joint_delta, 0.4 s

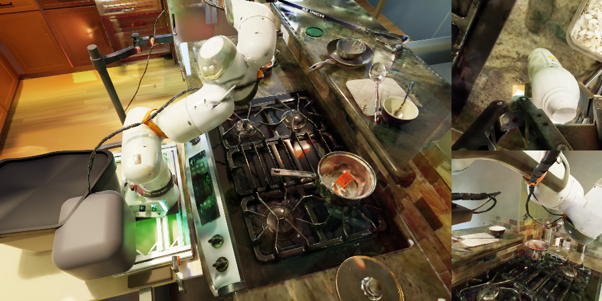R joints -2 61 92 -74 -63 80 44, 464 500 455, 0 0 -100, -52 86 0, 50. Camera 144 -530 1105, 12 58 -80, 98 -20 0

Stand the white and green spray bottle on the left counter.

R473537489435471545520460
